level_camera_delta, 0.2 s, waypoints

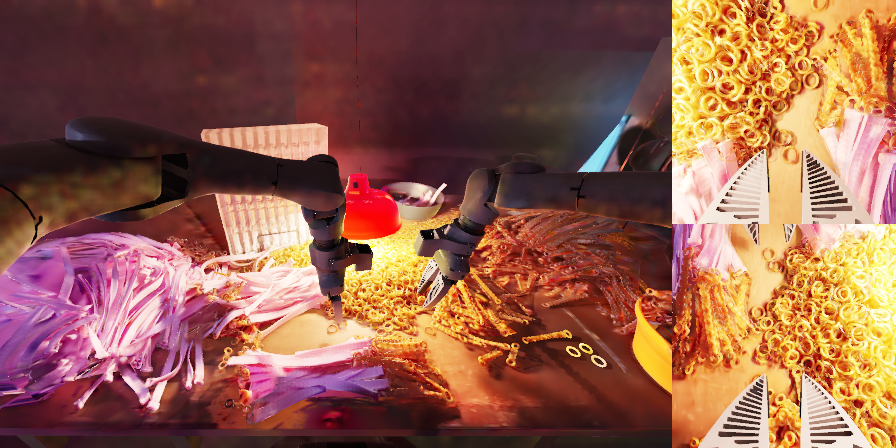R 242 537 534, -22 97 8, -4 -9 100, 42. L 3 561 507, 7 99 9, 17 7 -98, 43. Base. Camera 626, 0 50 86, 100 0 0

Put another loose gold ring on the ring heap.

R511528461493477475502 L488504494490510509501 B500500500
